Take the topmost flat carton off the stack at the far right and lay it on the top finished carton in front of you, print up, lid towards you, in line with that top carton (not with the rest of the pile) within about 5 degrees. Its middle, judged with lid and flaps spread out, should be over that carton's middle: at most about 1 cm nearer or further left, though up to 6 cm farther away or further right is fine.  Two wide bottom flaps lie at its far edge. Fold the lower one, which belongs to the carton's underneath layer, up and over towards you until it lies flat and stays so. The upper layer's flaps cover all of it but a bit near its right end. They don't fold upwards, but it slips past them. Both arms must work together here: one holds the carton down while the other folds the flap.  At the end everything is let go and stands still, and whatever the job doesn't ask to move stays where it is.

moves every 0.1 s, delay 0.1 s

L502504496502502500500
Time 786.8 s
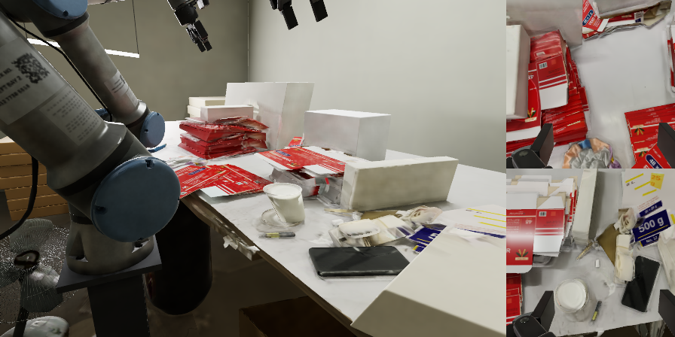C516 R527476405543588520541501409088 L457472560545586522540503408088

L504508492504503500500
L510519480509508501495
L514527472512512501495
L519538460517517501489
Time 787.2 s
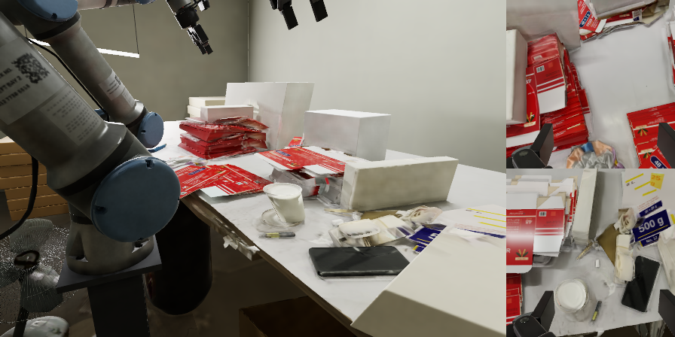C516 R527476405543588520541501409088 L461478554546585526532512406083

L521542456519519501494
L524546452521520501489
L524546452521520501494
L524547451521520501489
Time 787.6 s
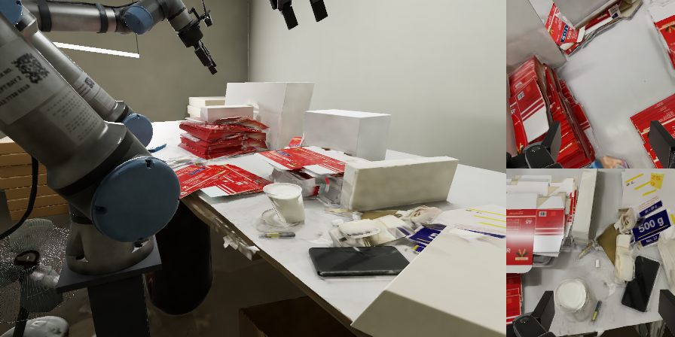C516 R527476405543588520541501409088 L468492540552579533511533406074

L524547451521520502494
L524547452521520502489
L524547452521520502495
L523547451520520502489
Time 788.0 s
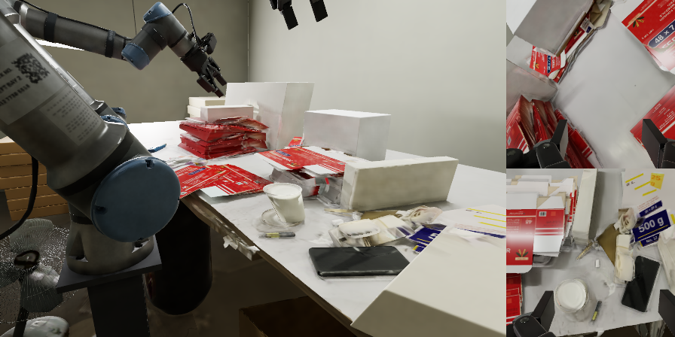C516 R527476405543588520541501409088 L476509522560570539488557418063

L524548451520520502494
L524548451521520502489
L524548452521520501494
L523548451521520502489
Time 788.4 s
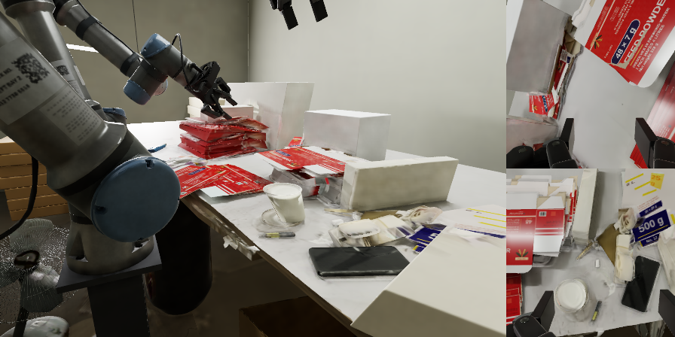C516 R527476405543588520541501409088 L487528502570559540466577445050

L523548451521520502494
L523546457519518502491
L523544463516516501500
L522542482510510501500
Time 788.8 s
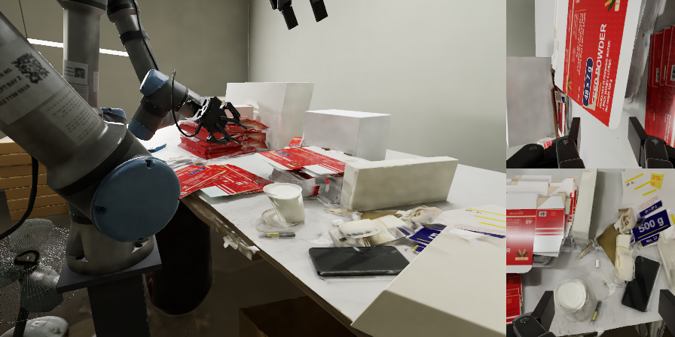C516 R527476405543588520541501409088 L494543488577552537456585471042

L521541494505505500500
L516531504
L511522503
L505509502
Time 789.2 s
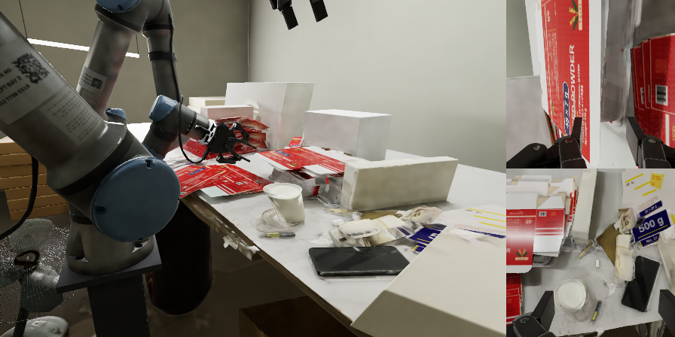C516 R527476405543588520541501409088 L500556485579550535454587480040

L503504501
hold
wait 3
L506500502
L511500504
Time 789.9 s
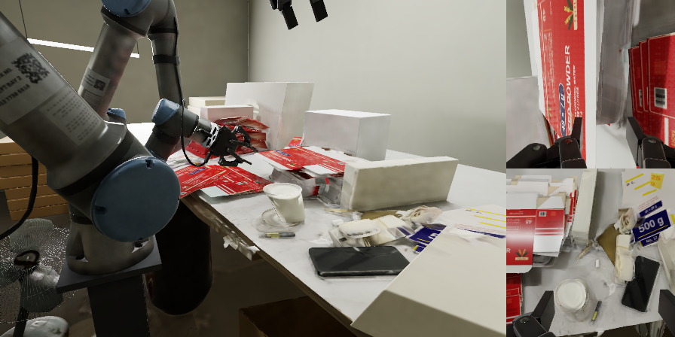C516 R527476405543588520541501409088 L502558486579550535454587480040

L519499507
L523499509
L521500509
L516500507
